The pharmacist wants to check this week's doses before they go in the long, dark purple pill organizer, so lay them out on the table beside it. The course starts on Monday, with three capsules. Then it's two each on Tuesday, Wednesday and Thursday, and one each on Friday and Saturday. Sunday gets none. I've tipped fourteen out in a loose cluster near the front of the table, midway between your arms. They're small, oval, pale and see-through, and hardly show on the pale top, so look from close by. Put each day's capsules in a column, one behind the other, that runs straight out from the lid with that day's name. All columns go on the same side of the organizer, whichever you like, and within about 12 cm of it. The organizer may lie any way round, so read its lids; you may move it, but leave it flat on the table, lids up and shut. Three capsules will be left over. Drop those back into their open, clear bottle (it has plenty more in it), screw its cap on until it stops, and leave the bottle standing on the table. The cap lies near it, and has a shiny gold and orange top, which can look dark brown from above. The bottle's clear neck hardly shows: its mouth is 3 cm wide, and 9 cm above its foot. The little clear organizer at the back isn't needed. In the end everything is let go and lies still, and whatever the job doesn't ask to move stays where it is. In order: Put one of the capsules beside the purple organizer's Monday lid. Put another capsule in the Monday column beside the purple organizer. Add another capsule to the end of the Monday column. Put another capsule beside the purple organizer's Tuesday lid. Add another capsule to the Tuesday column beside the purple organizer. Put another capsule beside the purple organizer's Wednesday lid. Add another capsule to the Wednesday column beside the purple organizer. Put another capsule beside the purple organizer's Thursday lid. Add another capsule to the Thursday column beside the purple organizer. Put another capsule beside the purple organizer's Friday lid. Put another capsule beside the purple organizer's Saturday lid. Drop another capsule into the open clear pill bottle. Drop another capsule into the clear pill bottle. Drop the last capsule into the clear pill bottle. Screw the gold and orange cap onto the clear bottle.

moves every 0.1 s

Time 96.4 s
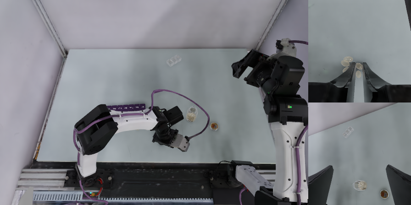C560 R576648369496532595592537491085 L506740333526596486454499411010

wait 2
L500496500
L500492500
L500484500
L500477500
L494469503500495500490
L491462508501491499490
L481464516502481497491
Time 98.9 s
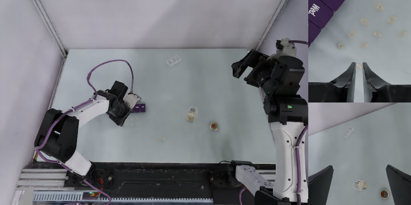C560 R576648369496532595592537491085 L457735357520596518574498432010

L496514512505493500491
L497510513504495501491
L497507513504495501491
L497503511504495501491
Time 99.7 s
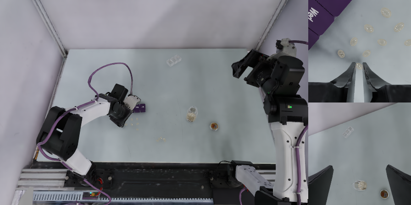C560 R576648369496532595592537491085 L457739358520596520575498434010

L496498508502496501491
L496499507502497501491
L497499505
L499499504
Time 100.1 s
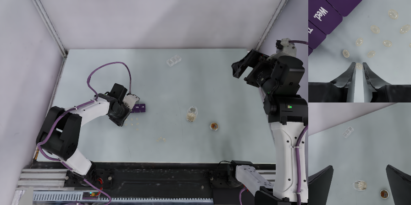C560 R576648369496532595592537491085 L456739359518596522577500436010

L500499502
hold
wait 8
L501499501500500500514
L501499501500500500513
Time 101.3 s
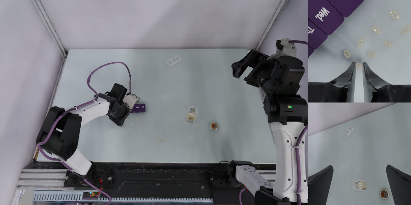C560 R576648369496532595592537491085 L456739359518596522577500437016

L501499501500500500512
L501498501
L501498501
L501498501
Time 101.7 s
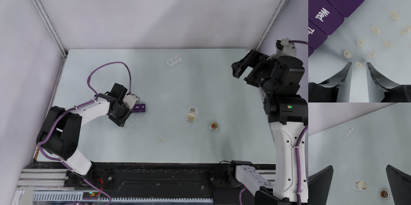C560 R576648369496532595592537491085 L456739360518596522577500437022

hold
L500496500
L500493499
L500486499
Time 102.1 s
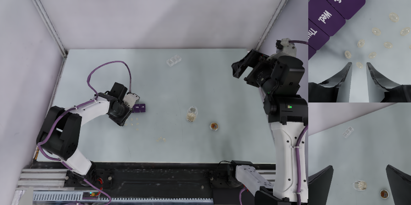C560 R576648369496532595592537491085 L456738360518596523577501437022

L499480498
L508475493
L516471488500501500500
L536477477500502500500
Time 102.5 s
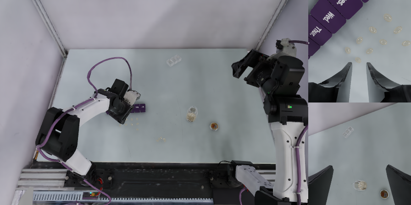C560 R576648369496532595592537491085 L457734361518596522578500437022

L553484469500504500500
L563493463500503500500
L565497463500501500500
L564499466500499501500
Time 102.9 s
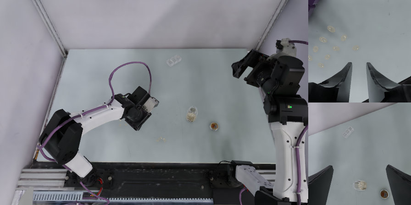C560 R576648369496532595592537491085 L477729351521595521571500430022

L564502468499498501500
L557505471499498502500
L550507474500497502500
L530512483500497502500
